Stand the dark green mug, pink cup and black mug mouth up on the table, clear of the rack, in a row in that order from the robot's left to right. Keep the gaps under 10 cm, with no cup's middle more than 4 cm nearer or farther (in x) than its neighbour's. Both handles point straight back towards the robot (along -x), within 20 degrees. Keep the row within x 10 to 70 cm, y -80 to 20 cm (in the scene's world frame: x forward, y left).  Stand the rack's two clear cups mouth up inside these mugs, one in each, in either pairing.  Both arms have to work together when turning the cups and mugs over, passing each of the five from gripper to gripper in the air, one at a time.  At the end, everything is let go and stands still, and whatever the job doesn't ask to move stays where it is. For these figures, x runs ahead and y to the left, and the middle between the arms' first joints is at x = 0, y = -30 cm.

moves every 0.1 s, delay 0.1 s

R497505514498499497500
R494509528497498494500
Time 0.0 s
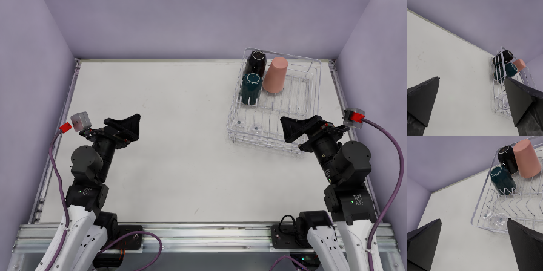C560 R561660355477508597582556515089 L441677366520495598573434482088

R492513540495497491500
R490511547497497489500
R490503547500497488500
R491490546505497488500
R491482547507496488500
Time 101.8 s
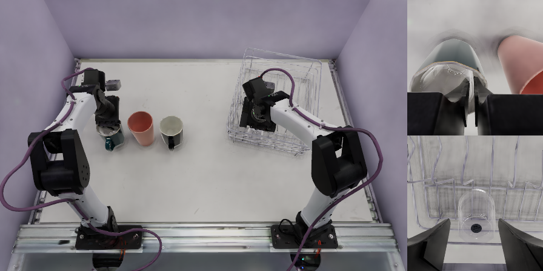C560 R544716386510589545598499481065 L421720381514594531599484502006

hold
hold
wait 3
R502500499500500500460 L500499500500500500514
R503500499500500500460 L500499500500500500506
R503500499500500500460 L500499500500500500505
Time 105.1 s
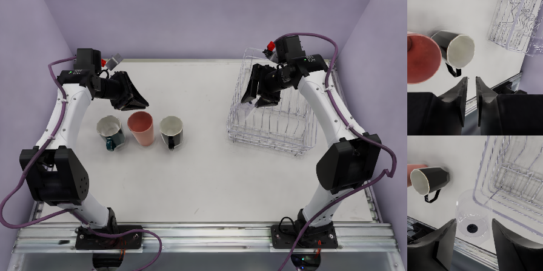C560 R532683389449579533584554503048 L455684382567562541564424512011

R465478503501496535490 L536470501508497476500
R465474503502496535490 L535468502509498476500
R466471502502496535490 L534468503508498476500
R467468502503496535490 L534467503508497475500
R468465501504496536490 L533467503509497475500
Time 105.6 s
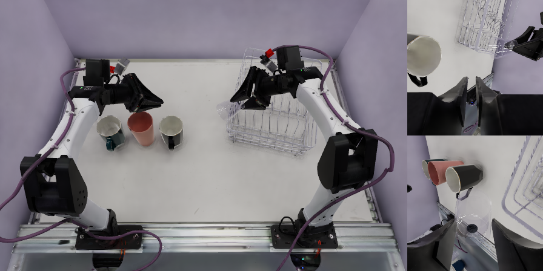C560 R524685391427562529565576499048 L465681383577545545545411512011

R469464501504495536490 L533467502509497475500
R470462500505495536490 L532464503510497476500
R471459500505494534490 L530462503510497477500
R474461499506494531490 L526463502510497479500
R478463498506494527490 L520465502510497482500
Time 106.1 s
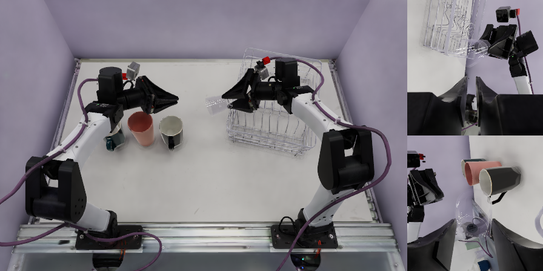C560 R516684393410531529531595495048 L479677383584522549518402512011

R482469496506494520490 L511469502510497487500
R483477495504494516490 L508472503509496489500
R485482494503494514490 L507477503508496491500
R485486493502494513490 L508481502507496491500
R486489493501494512490 L508484501506496491500
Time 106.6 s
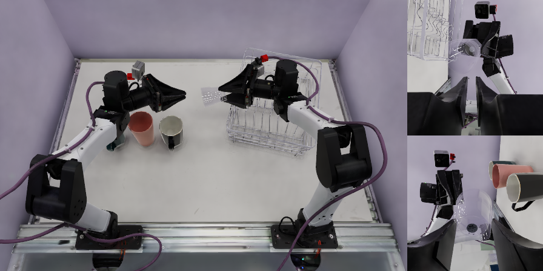C560 R512679394405514528514599498048 L483671384585510551506401508011

R486489493501495512490 L507485502506496492500
R487488492502495512490 L507487503505496492500
R489489492502495509490 L505488503505496494500
R491490492502496507490 L502492503504497496500
R493490492503496504490 L500496504503497497500
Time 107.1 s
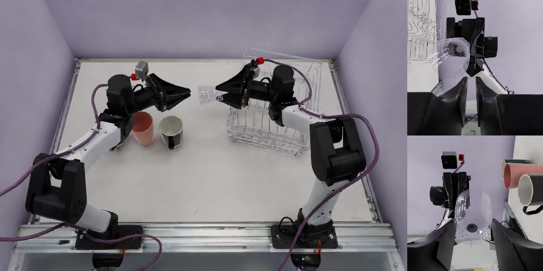C560 R509678394404505527504600497048 L486668383585501552498400505011

R494491492503497503490 L499497504503497498500
R494494491502497502490 L499499503502497499500
R494495492501497502490 L499499503502497499500
R494496492501497502490 L499499502
R497497495 L499498501
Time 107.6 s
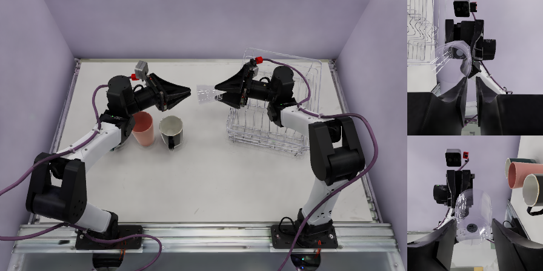C560 R508677393403502525501600498048 L486667384585499553497400504011

R499498498
hold
hold
hold
hold
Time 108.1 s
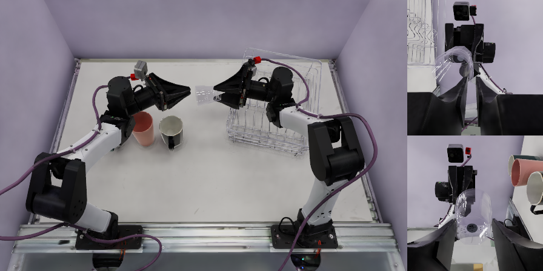C560 R507676392403500523500600499048 L486667384584498555496400503011

L504499500500501500538
L508498500500501500538
L514497501500501500529
L516496504
L514495506
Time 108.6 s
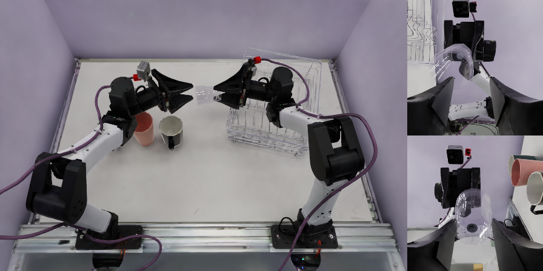C560 R507676392403500523500600499048 L489667383585499553496400503049

L511494509
L509490509
L510488509
L510487509
L508487508503499499500
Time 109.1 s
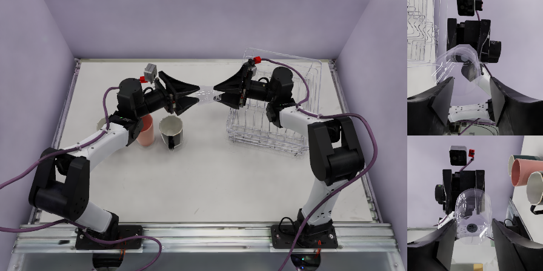C560 R507676392403500523500600499048 L494670383585501553497400505049

L507488508503499499500
L507489508503499499500
L506488508503499499500
L504487508503499499500
L502485507504499499500
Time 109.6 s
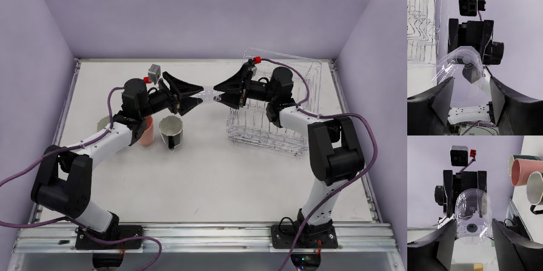C560 R507676392403500523500600499048 L496671384585502553498400506049

L501484507504499499500
L501484506504500499500
L501484506504500499500
L501487505503500499500
L500495503
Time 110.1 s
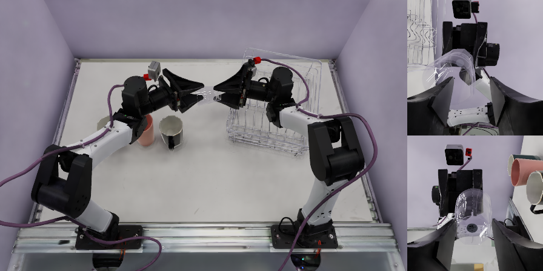C560 R507676392403500523500600499048 L496666385584498554497400502049

L500502502
L500503501
L500502501
hold
hold
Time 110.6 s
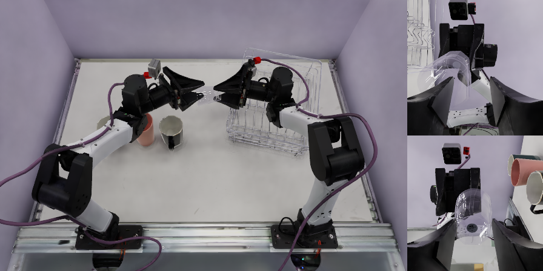C560 R507676392403500523500600499048 L496667386584499554497400503049

hold
L499501500500500500460
L499501500500500500460
L499501500500500500460
L500498499501500499487
L500496499501500499492
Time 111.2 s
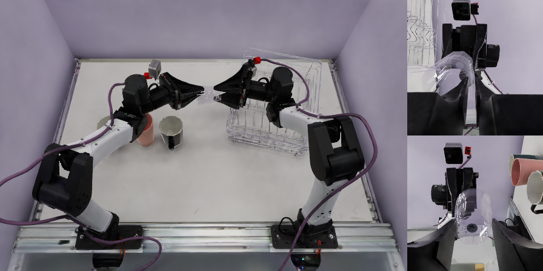C560 R507676392403500523500600498048 L496668386584500554498400504008

L500496499501500499492
L499496499501500499493
L499496499
L500496499
L500497499
L500496499
L499497500
L500497499
L500497499
L500497499
L499497500
L500497499
L500497499
L500497499
L499498500
R500500500501500499516 L500498499
R500500500501500499516 L500498499
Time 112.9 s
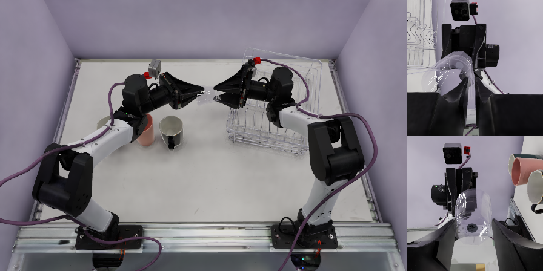C560 R507676392403500523500600498048 L496668386584500554498400502008

R500501500501500499515 L500498499
R500499500496500501500 L499503499499500501494
R500498500494500501500 L500503499499500501494
R500498500493500501500 L500503499500500501494
R500498500493500501500 L500503499
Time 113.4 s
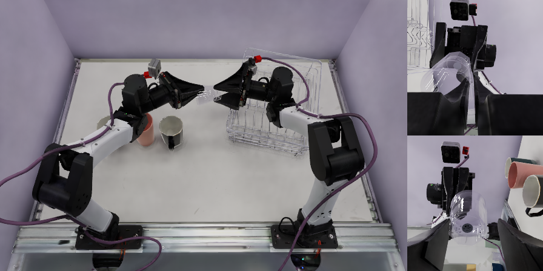C560 R507676392403500523501600505063 L496666386584498554496400503006

R500498500494500501500 L499503500
R500498500495500501500 L500503499
R515498501497501501500 L500503499
R530498503 L500503499
R535498503500502500500 L499503500
